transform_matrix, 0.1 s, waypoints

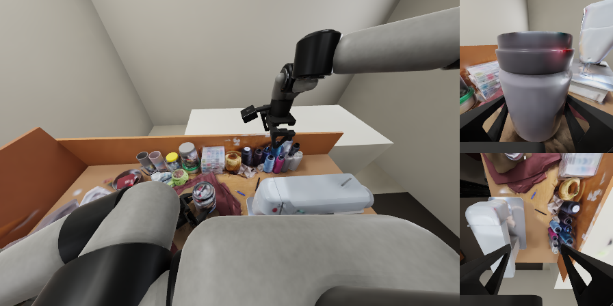R 409 -84 378, 1 -1 -100, 100 8 1, 89. L 300 169 121, 64 -77 -2, -77 -64 -4, 86. Base. Camera 63 62 653, 70 -1 -72, -1 -100 0
right matrix: -0.080 0.997 0.010 0.409 0.997 0.080 -0.008 -0.084 -0.009 0.009 -1.000 0.378; gripper: 0.089
left matrix: -0.020 -0.767 0.641 0.300 -0.041 -0.640 -0.767 0.169 0.999 -0.041 -0.019 0.121; gripper: 0.086
base: 0.000 0.000 0.000

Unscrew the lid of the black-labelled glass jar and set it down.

right matrix: -0.087 0.996 0.003 0.405 0.996 0.087 -0.006 -0.064 -0.006 0.003 -1.000 0.370
left matrix: -0.039 -0.774 0.632 0.322 -0.034 -0.631 -0.775 0.148 0.999 -0.052 -0.002 0.117; gripper: 0.046
base: 0.000 0.000 -0.001
